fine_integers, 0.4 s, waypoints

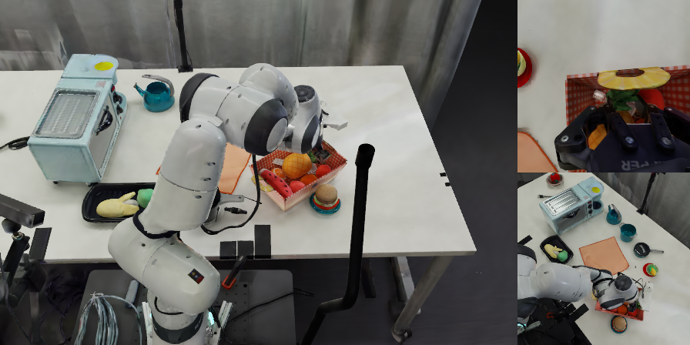R 560 -388 71, 22 -22 -95, -82 -56 -6, 42. Camera -450 -179 1157, 65 -1 -76, -2 -100 0
56035,-38795,7071,26592,-14206,4618,4209

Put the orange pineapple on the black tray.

55007,-37606,10540,26585,-14189,4643,240
